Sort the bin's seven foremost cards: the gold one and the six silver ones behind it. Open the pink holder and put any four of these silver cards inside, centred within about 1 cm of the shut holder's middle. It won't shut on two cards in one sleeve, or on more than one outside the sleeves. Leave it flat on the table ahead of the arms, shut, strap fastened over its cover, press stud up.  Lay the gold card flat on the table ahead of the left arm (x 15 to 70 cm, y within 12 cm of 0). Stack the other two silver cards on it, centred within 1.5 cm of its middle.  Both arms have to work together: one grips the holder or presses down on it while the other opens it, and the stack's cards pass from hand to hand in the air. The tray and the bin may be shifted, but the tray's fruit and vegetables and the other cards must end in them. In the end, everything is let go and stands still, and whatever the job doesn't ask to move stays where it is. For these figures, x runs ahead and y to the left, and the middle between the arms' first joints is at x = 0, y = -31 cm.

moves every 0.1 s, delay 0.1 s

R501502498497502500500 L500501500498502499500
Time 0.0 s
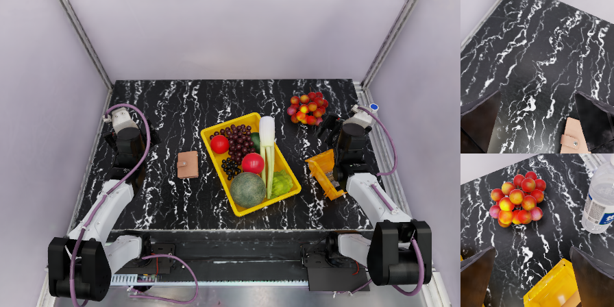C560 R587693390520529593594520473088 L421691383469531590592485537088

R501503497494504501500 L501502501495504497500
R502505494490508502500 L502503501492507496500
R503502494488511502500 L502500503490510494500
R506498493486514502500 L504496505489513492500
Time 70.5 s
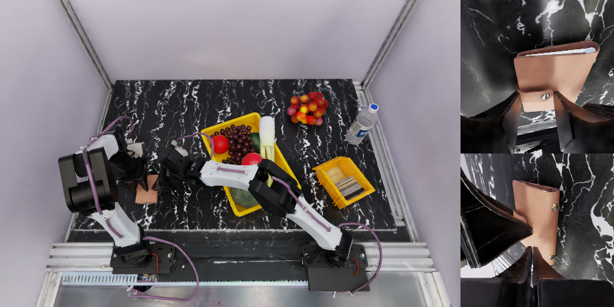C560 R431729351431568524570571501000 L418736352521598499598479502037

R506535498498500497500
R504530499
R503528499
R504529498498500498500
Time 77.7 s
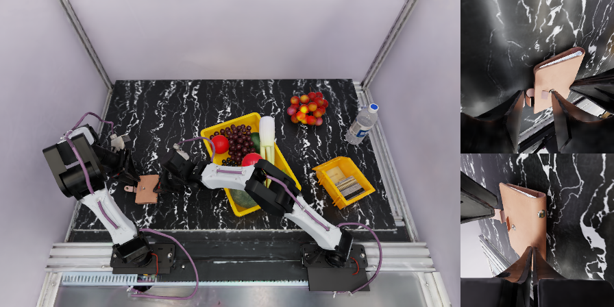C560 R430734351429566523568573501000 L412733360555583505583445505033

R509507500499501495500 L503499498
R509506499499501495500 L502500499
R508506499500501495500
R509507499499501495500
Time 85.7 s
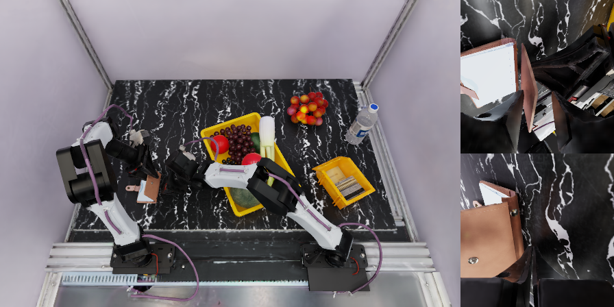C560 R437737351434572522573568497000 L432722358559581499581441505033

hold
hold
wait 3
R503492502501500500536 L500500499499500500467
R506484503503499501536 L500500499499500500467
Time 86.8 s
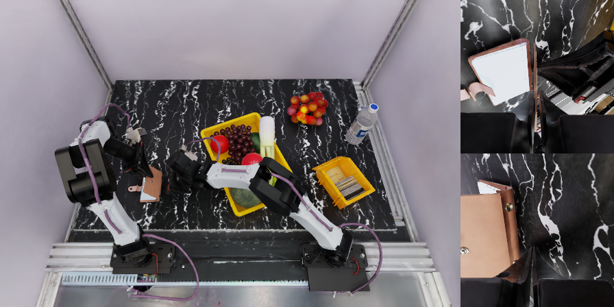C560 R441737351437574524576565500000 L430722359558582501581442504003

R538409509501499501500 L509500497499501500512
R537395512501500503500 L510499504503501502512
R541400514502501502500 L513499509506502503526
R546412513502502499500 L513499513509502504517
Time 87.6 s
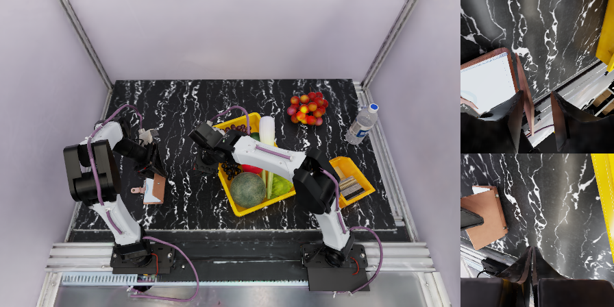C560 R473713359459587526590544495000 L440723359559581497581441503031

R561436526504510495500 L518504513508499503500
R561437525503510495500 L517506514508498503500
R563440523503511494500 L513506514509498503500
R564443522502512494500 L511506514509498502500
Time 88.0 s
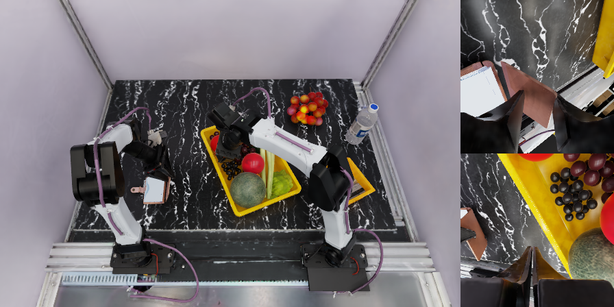C560 R493705368476593529595529485000 L447725359559581497581441503032

R566448517502513494500 L502500514509499506500
R567452512501513493500 L494493514508499509500
R568457506501514493500 L484486514509499515494
R567460502501514493500 L475481513509499520494
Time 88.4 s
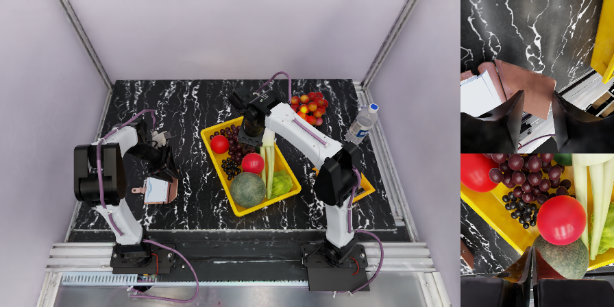C560 R514699374496596528595512472000 L450727359558581497581442505032

R568466497501514494500 L467482513512506522490
R568470493501515494500 L462486512513512521493
R569478487500516494500 L458495510514519519490
R570487482498517492500 L454501508515523519494
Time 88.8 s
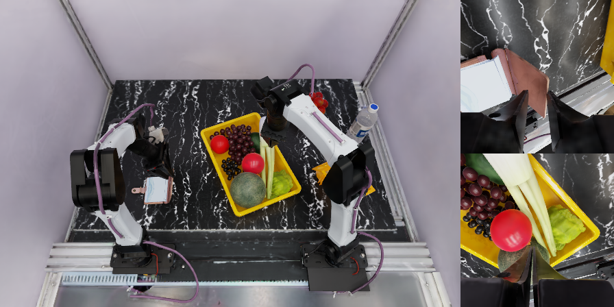C560 R536695374513596523591497460000 L445723359548588499588452499021

R569493479497518492500 L451504508516526519491
R568495479497519492500 L448505510517527519494
R568496479497522493500 L448504511517527519492
R568496480497524493500 L449504510516527519500
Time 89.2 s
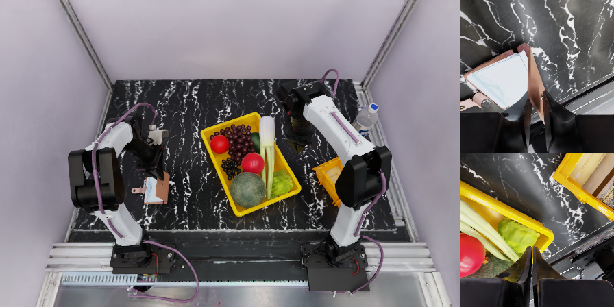C560 R559698368530595510582480446000 L437725358539592497589461476012

R556495483499522495500 L450505510515527519495
R544494486500519497500 L446508511516528522495
R533493488502517498500 L443513511514524522490
R530492490503516499500 L440519512514522523490
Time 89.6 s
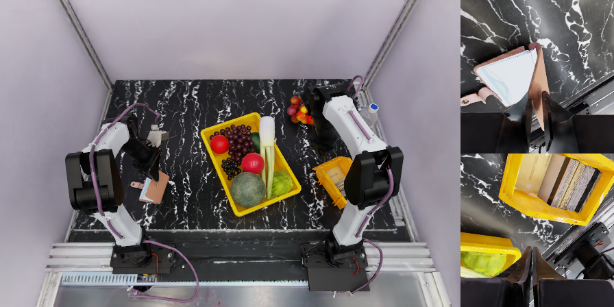C560 R578700363540592495569467436000 L434724357539592497584463460010

R535497488501519498514 L438526513512518524491
R540501486500522497509 L435532514511516526491
R535506488499520497536 L434536515511515528491
R527510491500517498527 L432539515510515529491
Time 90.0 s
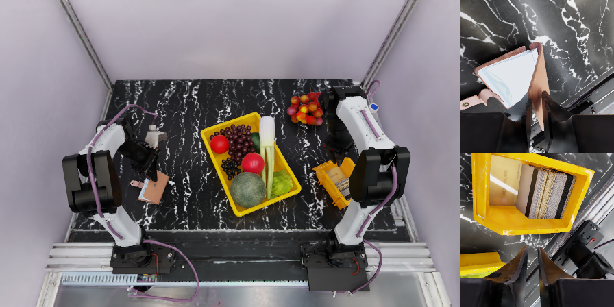C560 R590702359542589484557460429013 L433724357544590499580460456010

R517513495500513498540 L434538516510516530490
R512516498501511499524 L436536515509516530489
R510514502503511499532 L438535513508516531488
R509512505505510499519 L439533512508516531488
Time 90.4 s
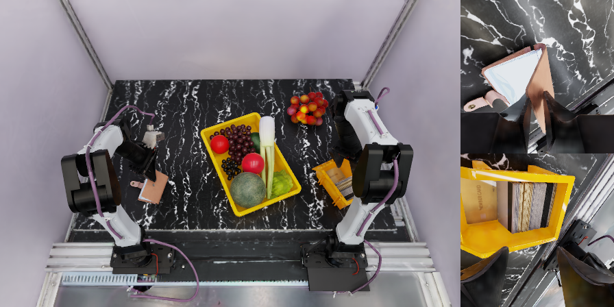C560 R597706355543586473550452428060 L431725358545589501580460455013

R505507506506509500512 L439533511507515531488
R502504507507508500500 L439532511507515531490
R499501507508507500500 L439532510507515530490
R498500507508507500500 L440532509506515530490
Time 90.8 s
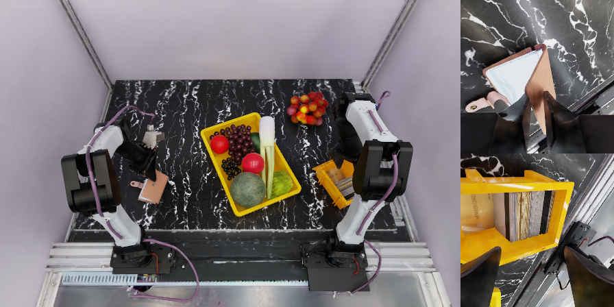C560 R599709355544585471548450427074 L431725358545589502580461455014

R498499506507507501500 L440531509506515530490
R498499506507507501500 L440531508506515530490
R498499506507506501500 L440531508506515530490
R498498505506504501500 L440531508506515530490
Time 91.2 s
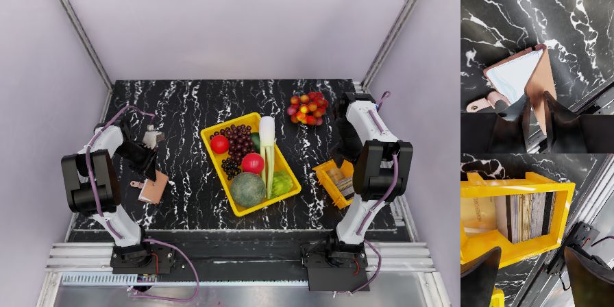C560 R599709356544585471545451425074 L431726359545589502580461454014

R497498503504503502500 L440531508506515530490
R496497502503501502500 L440531508506515530490
R497496500502501502500 L440531508506514530490
R497496500 L440531508506514530490
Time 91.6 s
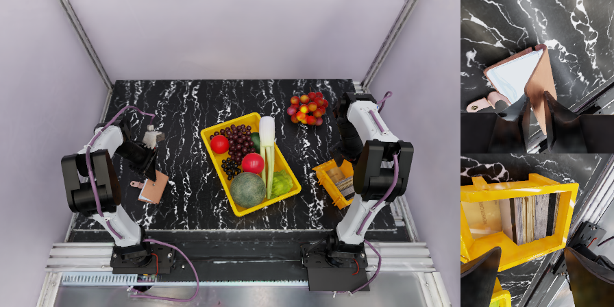C560 R599710357543586472543454422074 L431726359545589503580461454014

R498496500 L440531508505514530490
R499497500 L440530508505515530490
L440530508505514530490
L440530508505515530490
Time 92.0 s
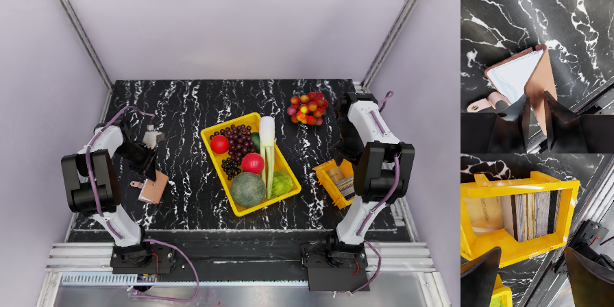C560 R598709357541587473543456421074 L431726359545589503580462454015

R500500500 L500500500500500500490
hold
L498501500
L488505504502502506491
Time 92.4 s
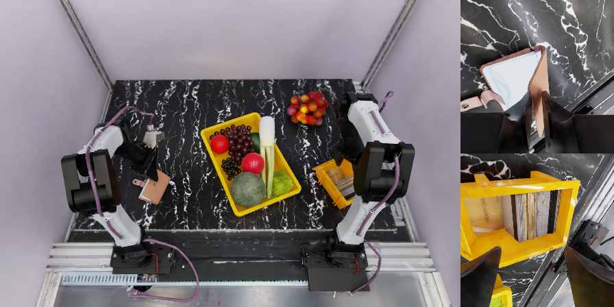C560 R598709357541587473543456421074 L434724358550586502579455458008

L481508507505504510495
L479510509506505512500
L480510508506505512500
L480509508506501512500
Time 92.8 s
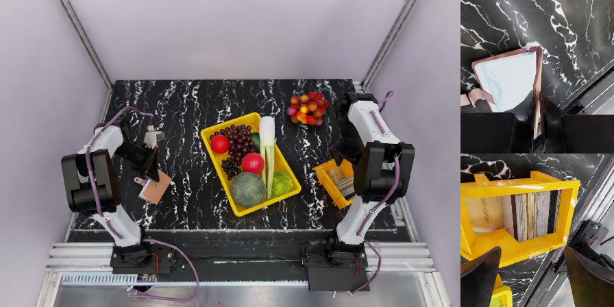C560 R598709357541587473543456421074 L435724357553585501578452460004

L479509509506498512497
L477509509506492513497
L475508509506487514497
L473508510506480514497
L471508510506476514497
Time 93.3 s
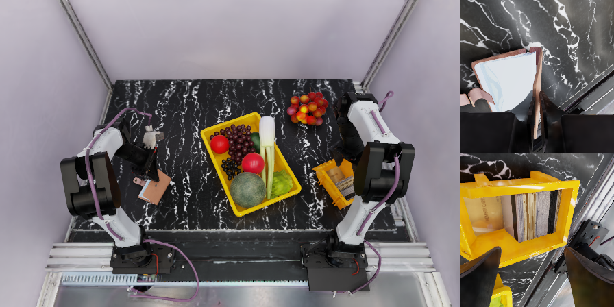C560 R598709357541587473543456421074 L434724357550586506582455464004

L472508510506473514497
L474508510505473515497
L479508509505479522497
L484508509504484527497
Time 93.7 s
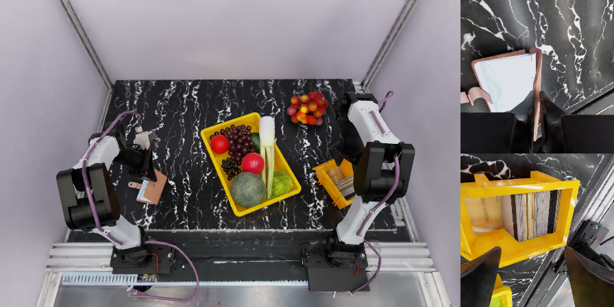C560 R598709357541587473543456421074 L432724357544588518589460480004

L488508508503489533497
L490508507503492536497
L489507506504491536497
L488508506504488535497
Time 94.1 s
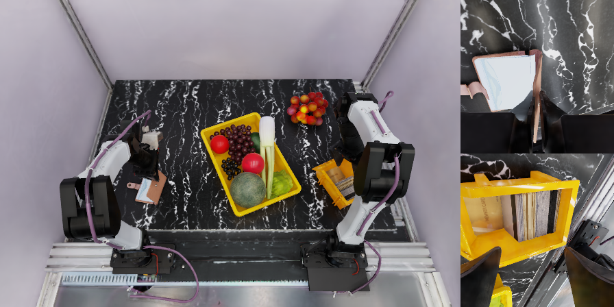C560 R598709357541587473543456421074 L434724358522595521596482480004

L487509506504486533497
L487510507504485532497
L486510507505485530497
L486511507505485529497
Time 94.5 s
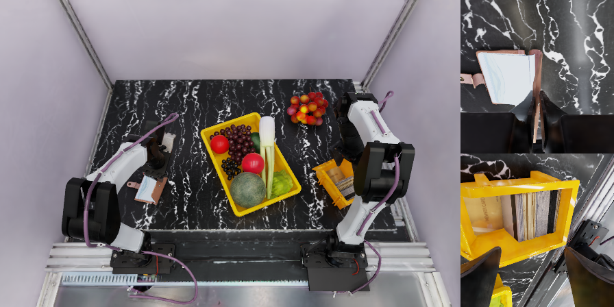C560 R598709357541587473543456421074 L438725357499597523597507478004

L484511507505485527497
L484512507505485526497
L483512507505485524497
L482513507506486523497
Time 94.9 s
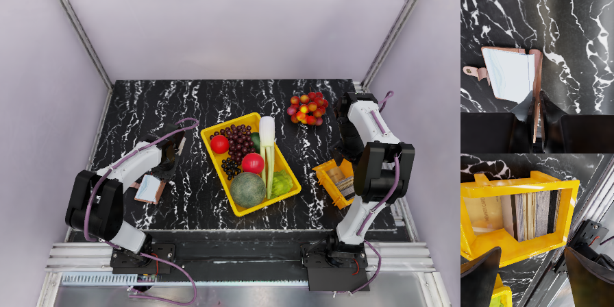C560 R598709357541587473543456421074 L440725357479595525594527478004

L481512507506486521497
L480513507506486519497
L478512508506486516497
L477512507506486513497
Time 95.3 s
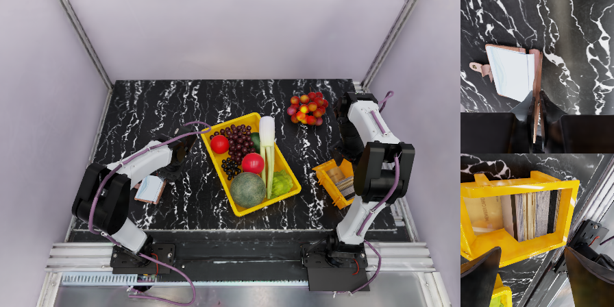C560 R598709357541587473543456421074 L442725357470592525591535478004

L476512507506487511497
L476512507506487511497
L476512507506488511497
L476512507506488511497
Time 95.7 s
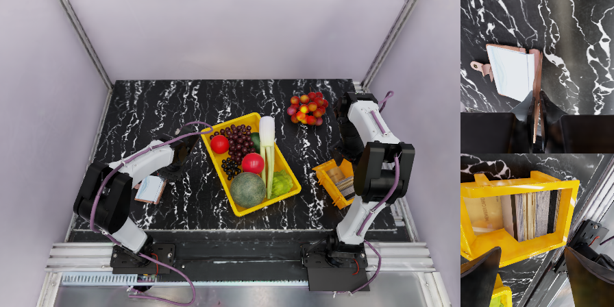C560 R598709357541587473543456421074 L442725357469592525591537480004

L476512507505488511497
L476512507505489511497
L477512507505489511497
L477512507505489511497
L477511507505489511497
L477511507505489511497
L477511507505489511497
L500500500500500500497
hold
L495498501
L494499501501497500497
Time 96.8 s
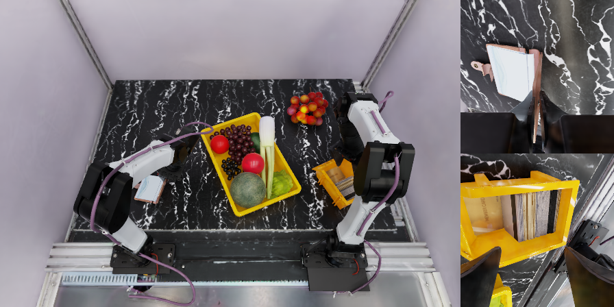C560 R598709357541587473543456421074 L442725357468591526590537478004

L495499500501496499497
L495499500502495499497
L495499500502494499497
L496500500502493499497
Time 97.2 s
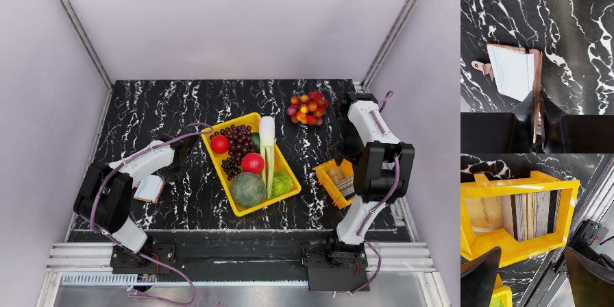C560 R598709357541587473543456421074 L441725357469591526589538475004

L496500500502493499497
L496500500502494499497
L496497500502493499497
L497495500503492499497
L497495500504490499497
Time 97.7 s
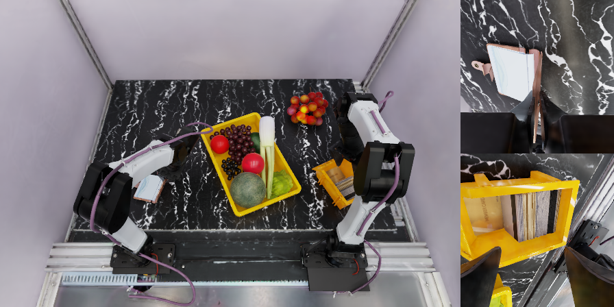C560 R598709357541587473543456421074 L441725358469591526590537476004

L500495498505489499497
L501494497505489499497
L502494497506488500497
L502494496506488500497
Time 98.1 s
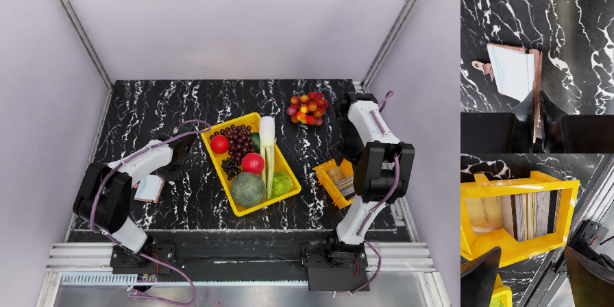C560 R598709357541587473543456421074 L441725359468591527591537484004

L503494496506488500497
L502494496505488500497
L503494495505489500497
L503494495504492500497
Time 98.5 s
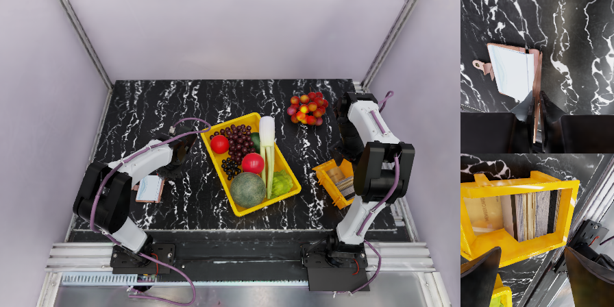C560 R598709357541587473543456421074 L440725359465589528593538495004

L504494495503494500497
L505496494501496504497
L506498494501497508497
L507500494500498513497
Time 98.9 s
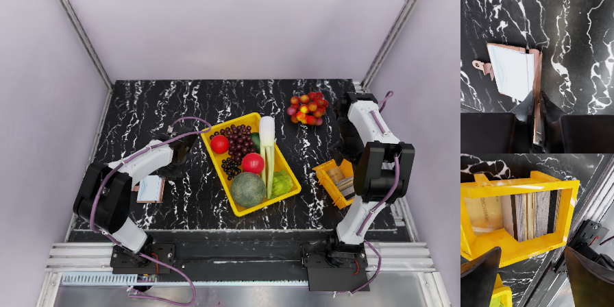C560 R598709357541587473543456421074 L441725359463588529592539500004

L507502495499497516497
L506502496499496516497
L505501495499496516497
L504499494500496514497
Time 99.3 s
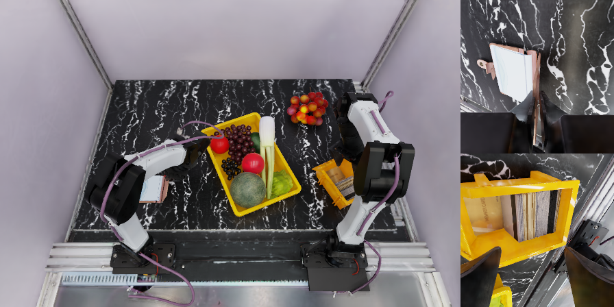C560 R598709357541587473543456421074 L443727360452582530586551499004

L503499494500496513497
L501498494500496509497
L500497494500496506497
L499496494500496503497
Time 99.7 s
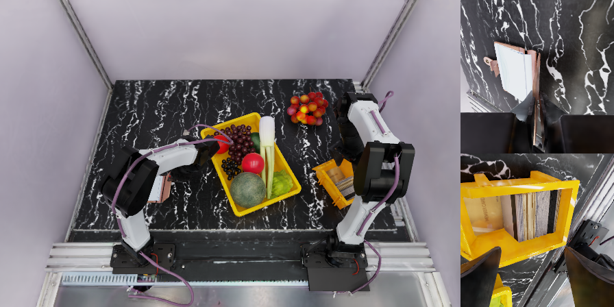C560 R598709357541587473543456421074 L444728360443577530580560499004

L500496494500496502497
L500496494499497502497
L500496494499497502497
L500497494499498502497
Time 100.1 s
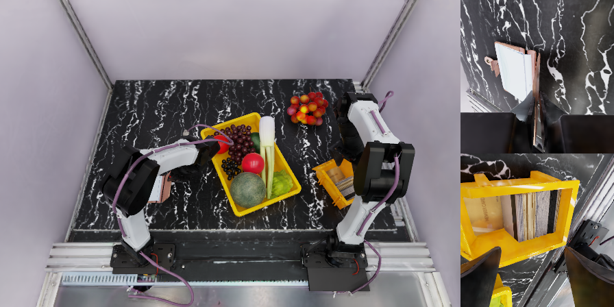C560 R598709357541587473543455421074 L444728359442576529580561501004

L500497495
L501496497
L502497499
L502498501
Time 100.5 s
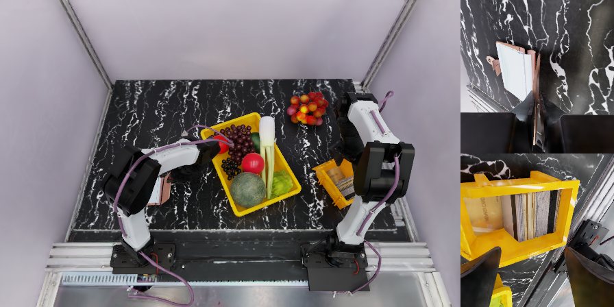C560 R598709357541587473543455421074 L444727358440575527579562502004

hold
hold
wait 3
L502501501500500500514
L504503502500500499506
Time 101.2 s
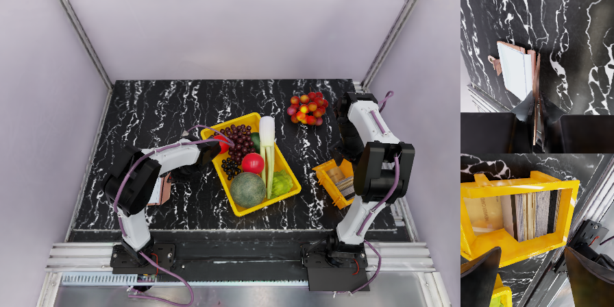C560 R598709357541587473543455421074 L444727358440575527579562502004

L506505501500500500511
L507506500
L507507500500500500512
L507507500501499499509
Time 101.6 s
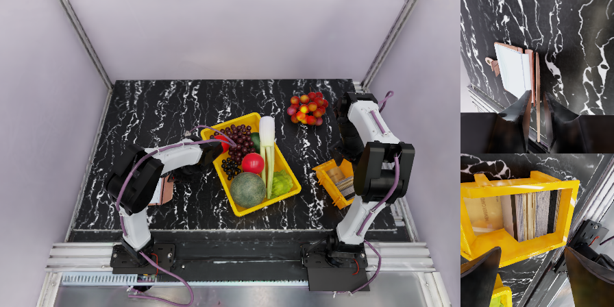C560 R598709357541587473543455421074 L446728358440575528578562501015

L506506500501498499514
L507506500501498499509
L510500498501498499508
L513495495
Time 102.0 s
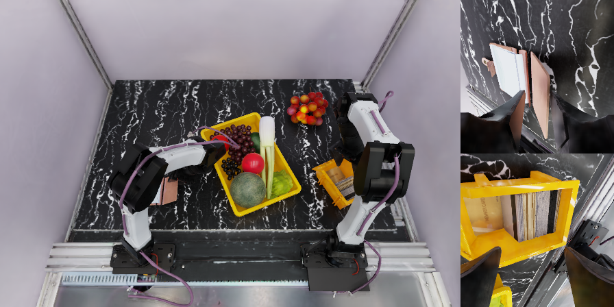C560 R598709357541587473543455421074 L448729358440575528578562500030

L515487492
L515483490
L509483489498496498500
L504485488496495497500
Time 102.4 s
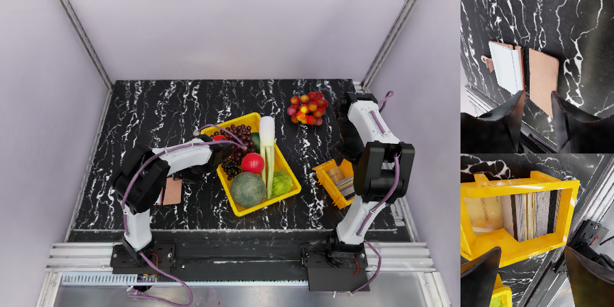C560 R598709357541587473543455421074 L453725358441575531579562501032

L497489490492495490500
L495490492490495483500
L492490496489495476500
L490488500490496472500
